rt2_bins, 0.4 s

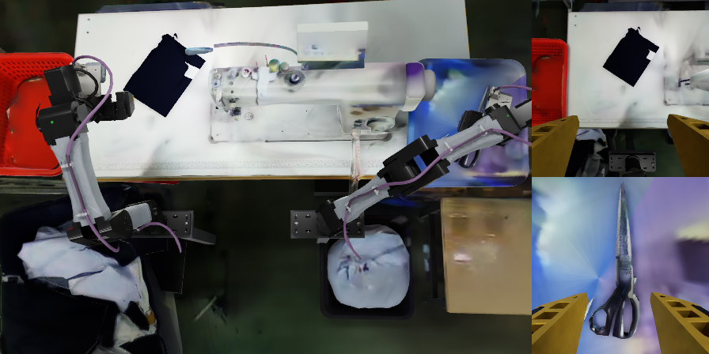R 260 -668 393, 32 -11 -94, -33 -95 0, 66. L 274 294 625, 48 1 -88, 2 -100 -1, 93. Camera -122 -200 1679, 19 9 -98, 1 -100 -9

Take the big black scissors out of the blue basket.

0 128 128 127 128 128 128 76 128 128 128 128 128 128 0
